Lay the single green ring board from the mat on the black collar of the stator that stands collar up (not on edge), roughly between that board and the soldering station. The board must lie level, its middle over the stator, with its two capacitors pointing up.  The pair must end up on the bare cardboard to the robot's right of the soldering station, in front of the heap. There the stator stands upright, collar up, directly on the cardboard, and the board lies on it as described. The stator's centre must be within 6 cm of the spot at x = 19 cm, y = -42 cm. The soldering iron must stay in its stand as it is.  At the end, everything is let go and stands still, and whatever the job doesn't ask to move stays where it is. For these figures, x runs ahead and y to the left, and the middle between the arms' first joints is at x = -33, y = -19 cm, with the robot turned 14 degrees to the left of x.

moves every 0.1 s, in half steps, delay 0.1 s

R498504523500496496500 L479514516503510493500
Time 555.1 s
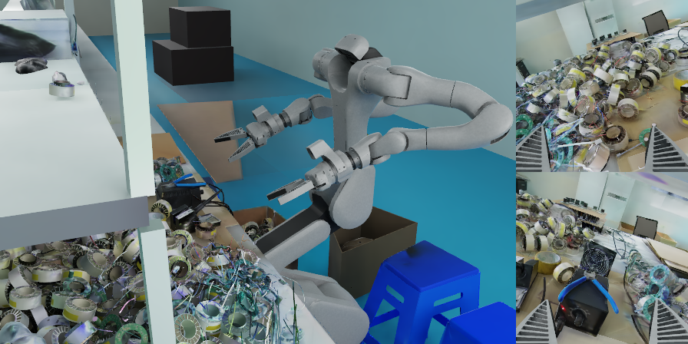C520 R466662735414537466454470584119e625625771 L513660614413536468478530593119e660598614

R494508545497494490500 L456526533504520484500
R489508564494492487500 L434532550504532478491
R487510576494488487500e443566543 L421534556505538474491e406542426
R485512580495488485500e433564565 L417536552503538474490
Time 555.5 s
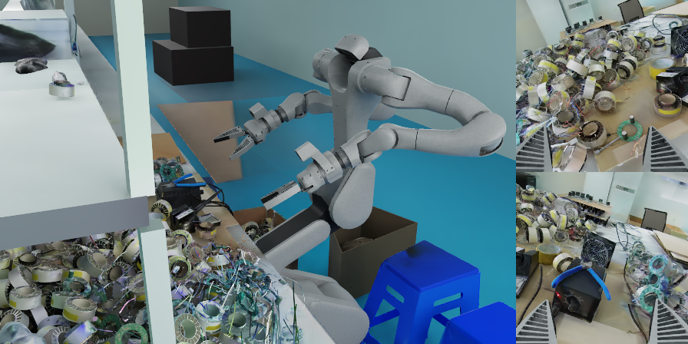C520 R465664746419543460447475581119e620632773 L504667622415550484498526596112e651602606

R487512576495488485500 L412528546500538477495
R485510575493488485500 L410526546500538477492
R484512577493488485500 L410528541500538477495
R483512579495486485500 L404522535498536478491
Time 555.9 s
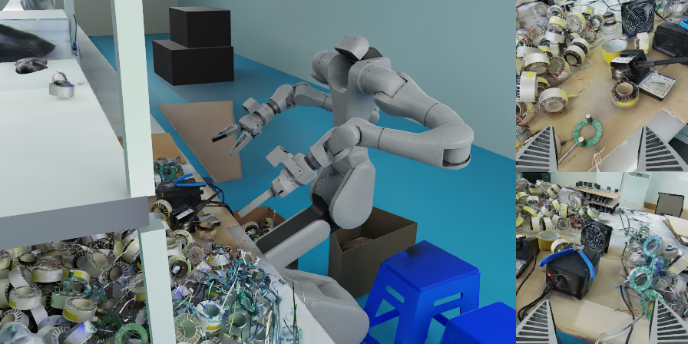C520 R464667763428551452438485577119e606642787 L490679636427567511529516594100e624601590

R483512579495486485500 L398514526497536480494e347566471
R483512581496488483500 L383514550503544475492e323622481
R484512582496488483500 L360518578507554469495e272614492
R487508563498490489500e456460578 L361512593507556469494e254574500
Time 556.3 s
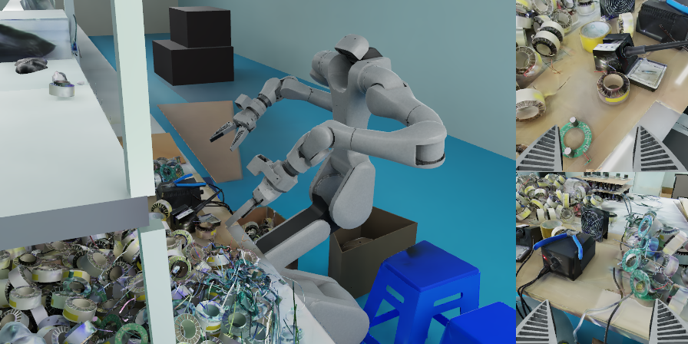C520 R462671780440557444430496572119e592643804 L482687638438575521543511590088e604599584

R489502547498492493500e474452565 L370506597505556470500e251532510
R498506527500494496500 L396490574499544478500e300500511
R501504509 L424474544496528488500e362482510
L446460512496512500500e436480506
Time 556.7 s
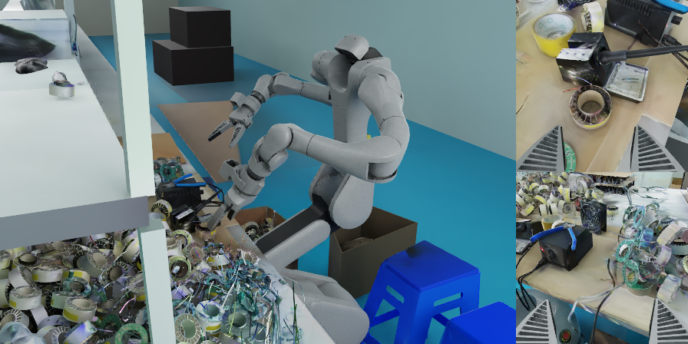C520 R460671789445558441427500568119e586637814 L469693649457582537564499577083e579609584

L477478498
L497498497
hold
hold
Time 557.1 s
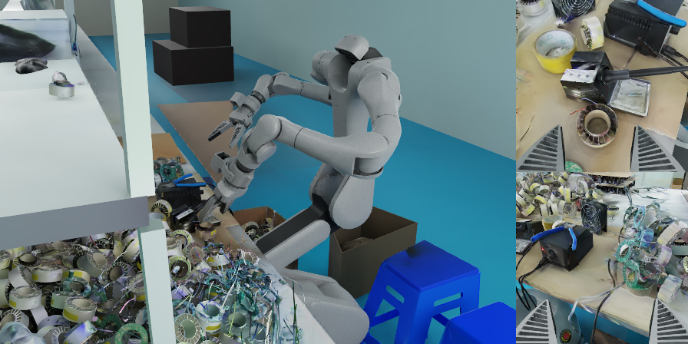C520 R460671788445558440427501568119e586637814 L464689650457582537566500575083e571607585

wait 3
L491518507
L482536515
L477540521
L477538521
L480530518
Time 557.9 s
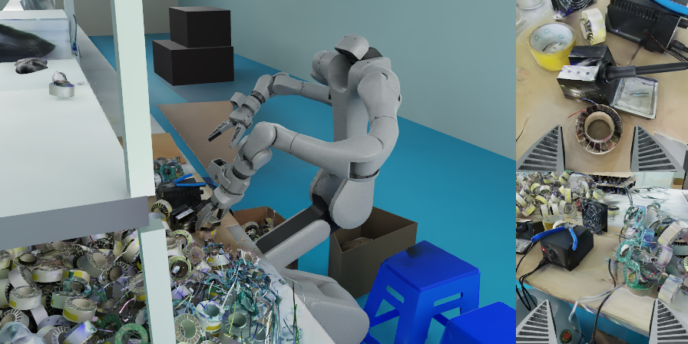C520 R460672788445558440427501568119e586637814 L461696652457583537566500575083e568610587

L486524516
L489516511
L493510508e489494500
L494504504502498501467e494490500
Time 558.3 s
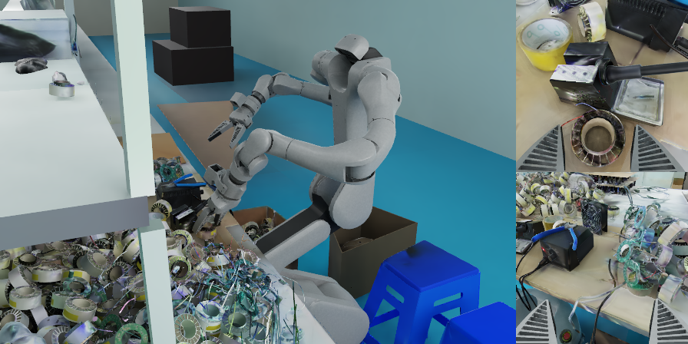C520 R460672788445558440427501568119e586637814 L459701655458583537566500575083e565612589

L493494497501498503467
L496496499500500500485
L499498502500500500485
L499498502500500500485
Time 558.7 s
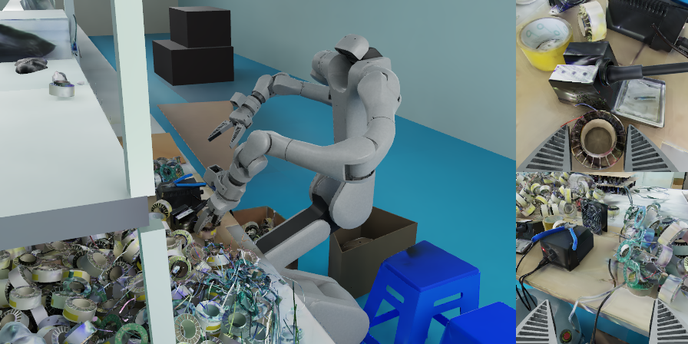C520 R460672788445558440427501568119e586637814 L458701655457582537566500575066e565611588

L510474495
L519448490
L519442484
L519450484
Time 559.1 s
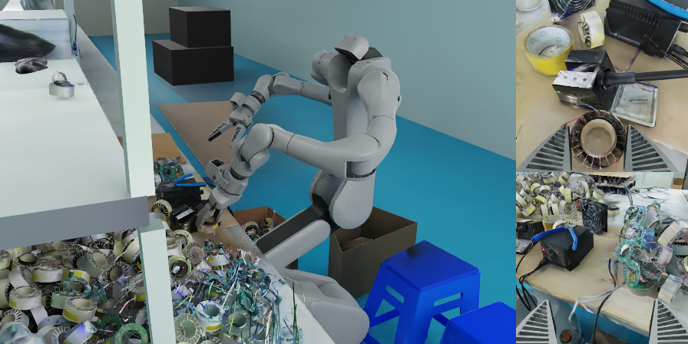C520 R460672788445558440427501568119e586637814 L460694654457582538566499575066e566609587

L512472490
L504492495
hold
hold
